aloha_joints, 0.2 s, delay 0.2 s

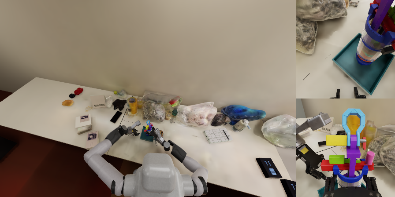R joints 20 33 -53 -101 37 8 -11, 488 43 151, 74 64 -21, 65 -76 -1, 62. L joints -67 54 93 -86 -54 27 -27, 493 168 57, 30 -49 -82, -86 -51 -1, 35. Camera -42 72 1269, 65 -1 -76, 0 -100 2
[-1.167, 0.945, 1.627, -1.497, -0.942, 0.467, -0.473, 0.49, 0.343, 0.580, -0.932, -1.768, 0.645, 0.145, -0.191, 0.88]

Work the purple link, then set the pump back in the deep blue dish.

[-1.167, 0.945, 1.627, -1.497, -0.942, 0.467, -0.473, 0.49, 0.338, 0.555, -0.942, -1.742, 0.628, 0.115, -0.202, 0.72]
